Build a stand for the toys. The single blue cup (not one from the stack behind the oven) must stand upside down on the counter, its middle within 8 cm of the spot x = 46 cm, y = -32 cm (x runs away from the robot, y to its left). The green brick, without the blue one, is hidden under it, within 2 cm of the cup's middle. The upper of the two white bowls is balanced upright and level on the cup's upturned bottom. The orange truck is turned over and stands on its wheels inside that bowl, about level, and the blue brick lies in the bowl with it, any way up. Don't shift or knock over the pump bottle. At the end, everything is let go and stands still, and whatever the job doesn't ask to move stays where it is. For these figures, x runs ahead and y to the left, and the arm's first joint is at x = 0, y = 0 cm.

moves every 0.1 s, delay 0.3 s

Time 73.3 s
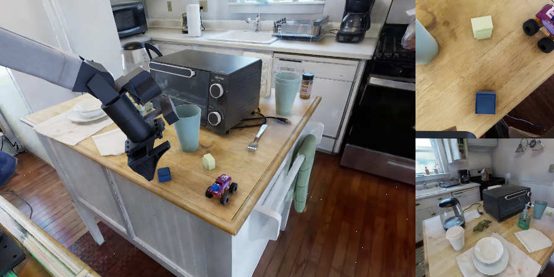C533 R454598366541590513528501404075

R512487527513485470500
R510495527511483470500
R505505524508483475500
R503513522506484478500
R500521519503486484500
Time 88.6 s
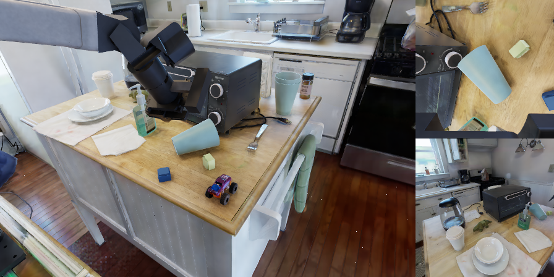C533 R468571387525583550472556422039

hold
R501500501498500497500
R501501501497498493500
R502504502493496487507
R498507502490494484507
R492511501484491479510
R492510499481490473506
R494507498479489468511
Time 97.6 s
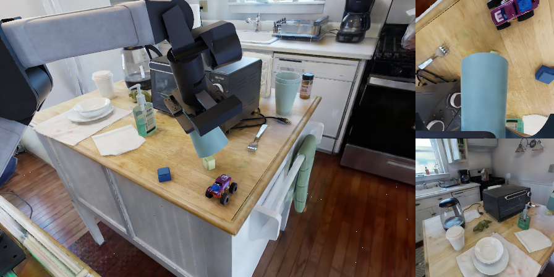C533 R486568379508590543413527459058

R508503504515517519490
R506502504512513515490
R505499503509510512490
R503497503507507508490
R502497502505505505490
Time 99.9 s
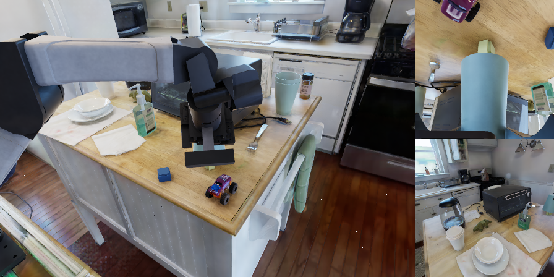C533 R492572379499576565400502495058

R494523501
R493520501
R494514501
R493510501
R494508501
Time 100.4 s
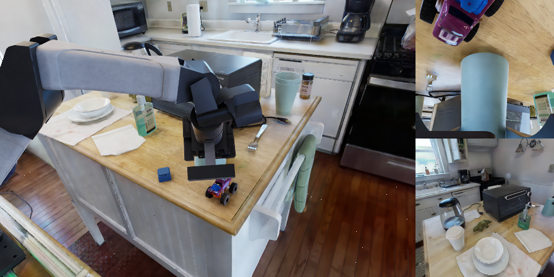C533 R493580379498576565400501496058

R495506501
R495506501
R495506501
R495505501
R496505500
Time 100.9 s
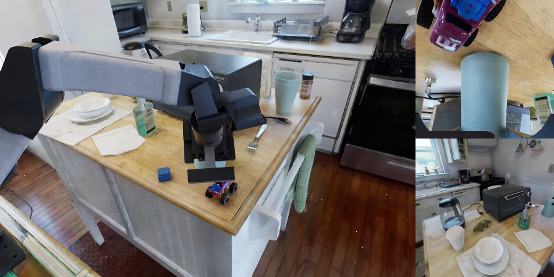C533 R492582379498576565400501496058

R497504498
R497504498
R498504498
R498503498
R499503498
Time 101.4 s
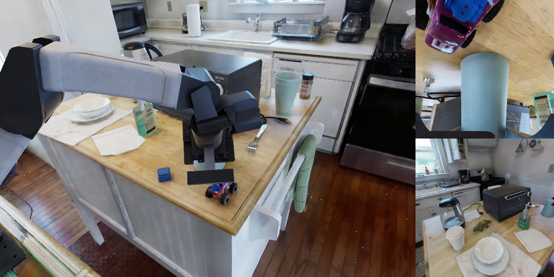C533 R492582379498574567400500496058

R500503499
R500503499
R500503499
R500503499
R500502499
R500502499
R500502499
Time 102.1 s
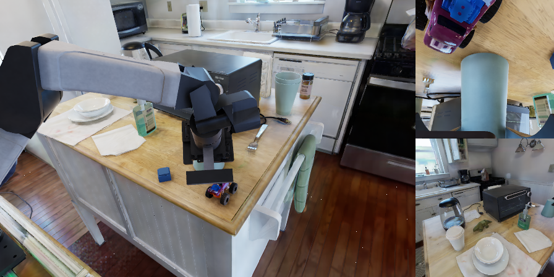C533 R492582379498575566400500496058

R500502499
R500502499
R500502499
R500502499
R500502499
R500502499500500500516
R500502500500500500516
R500502500500500500514
R502491504505499499500
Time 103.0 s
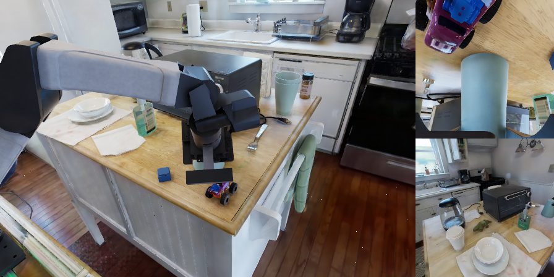C533 R492582379498576566400501496059

R502487507507499499500
R502487507507499499500
R502487507507499499500
R502489506506499499500
R503484502505500498500
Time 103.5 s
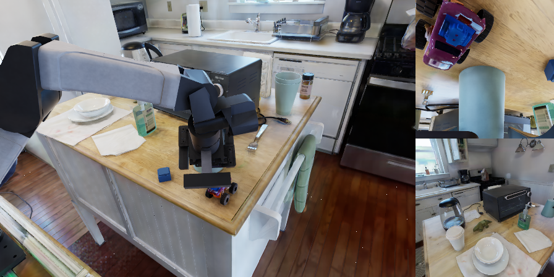C533 R491586377497580560400499497074

R503482498503500498500
R502478495
R503475494500501498500
R504472491500502498500
R504470488500503498500
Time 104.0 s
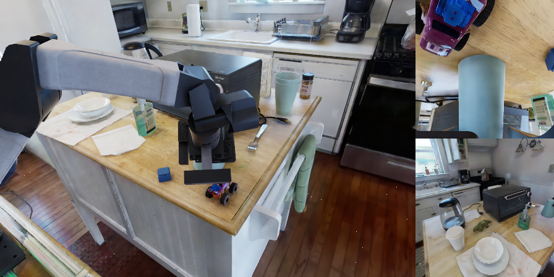C533 R491582379496576564400498496074

R503466487500504497500
R501463488500504495500
R488468495501498491500
R477468501502493486500
R458472509503484480500
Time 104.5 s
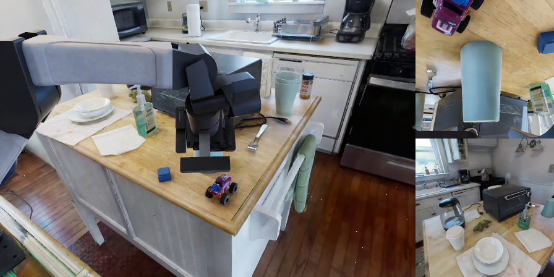C533 R491573377497576565400497498074

R445480514504478477500
R431486521504471474493
R422488526505466471493
R418488526505463468495
R417488525506463466500
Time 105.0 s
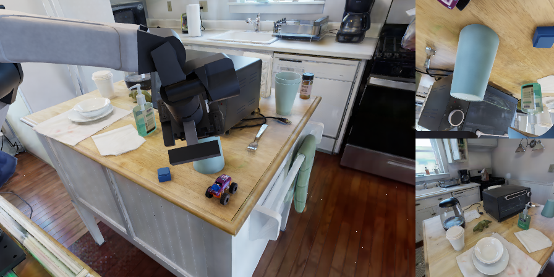C533 R481565378503573568402516486071

R418491524506463466494
R419494524506463466500
R421499526506464467495
R423503527506465467500
R425507528505465467495
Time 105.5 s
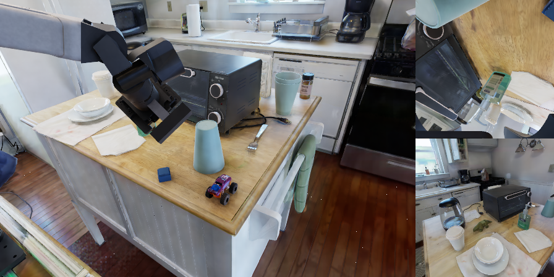C533 R450561391497567574432553449061

R428511528504466467500
R432517529504468467495
R435521529504470466500
R438525530503471466495
R441528532503471466500
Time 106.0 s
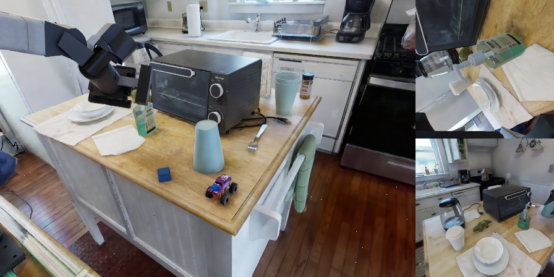C533 R418560407485561578491578438052

R446530535504472465495
R450537538503472465500
R454538540503474465495
R458531543506474465500
R465522542508476467500
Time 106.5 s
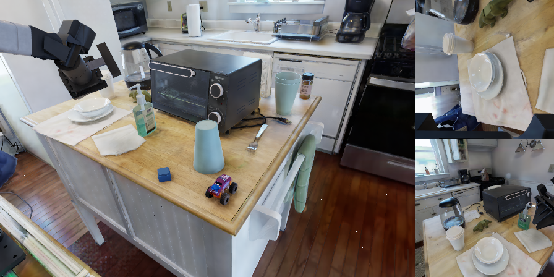C533 R387567424473560575548576456044

R470518539509478469500
R478516533508482473500
R483514528507485477500
R491510522505490481500
R496507517504493485500
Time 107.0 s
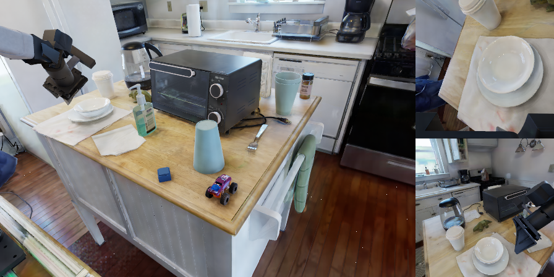C533 R366577438467566568580557483039

R502504511503496489500
R505503506502499492500
R507503503501500494500
R506502503501501495500
R505502503501501496500
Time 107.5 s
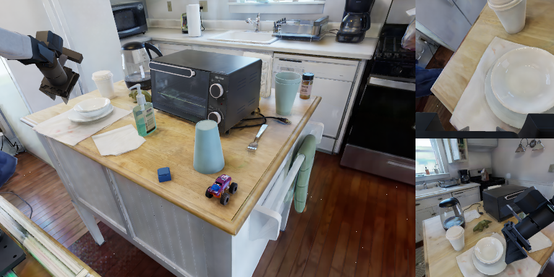C533 R358581445468568566591542502039

R505502502501501496500
R503502502500500497500
R502501502
hold
hold
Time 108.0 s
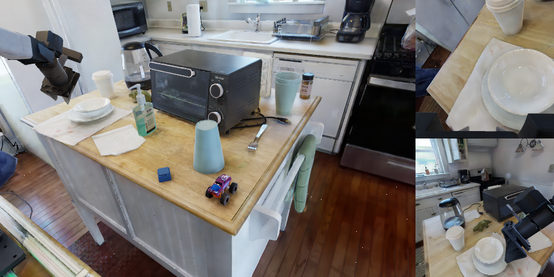C533 R359581446470568567592539502039

hold
hold
R499501507
R499502514
R499505526
R498506532
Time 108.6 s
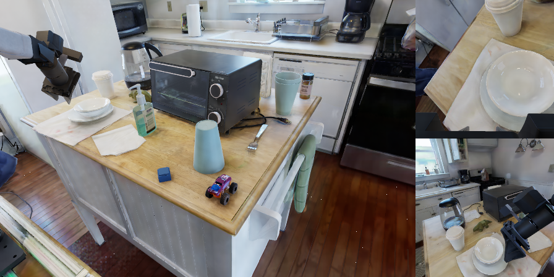C533 R359582446471568567593537502039

R498508536
R498509536
R499513529
R499517522
R500520513
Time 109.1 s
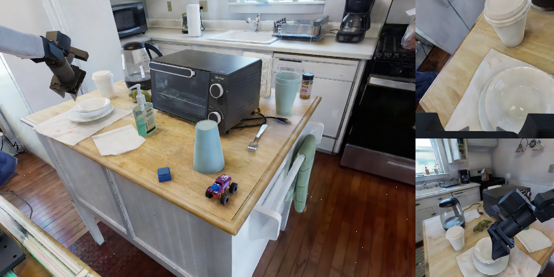C533 R359584459471569567593537502039

R500521510
R500520508
R500519508
R500517507
R500516505
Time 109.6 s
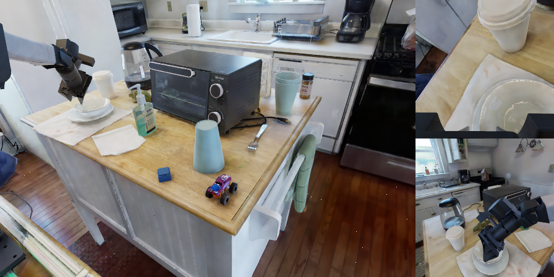C533 R358592466471569566593537502039

R500511503
R500505502
R500502501
R500502501
R500502501
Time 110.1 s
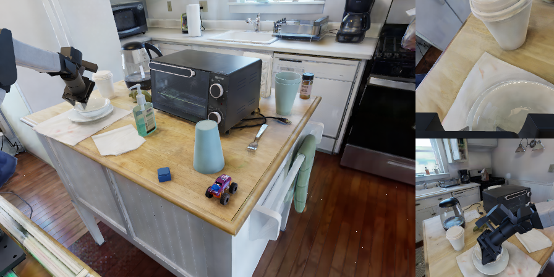C533 R358597468471569566593537502039

R500502501
R500502500
R500503500
R500503499
R500502499
hold
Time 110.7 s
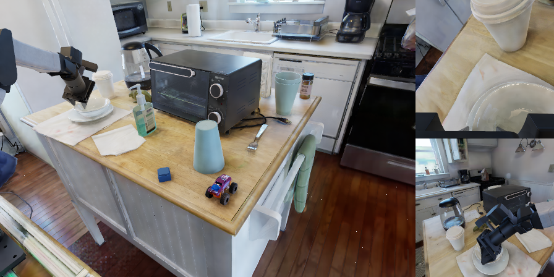C533 R358597469471568567593537502039

hold
hold
R500501499500500500470
R500501499500500500470
R500501499500500500483
R501503497499501500492
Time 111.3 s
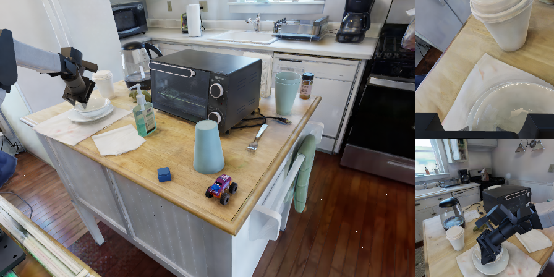C533 R358598469471568567593537502032

R501503497499500500492
R501503497499500500492
R501498497499500500483
R501494497499501499490
R500490498499501493490
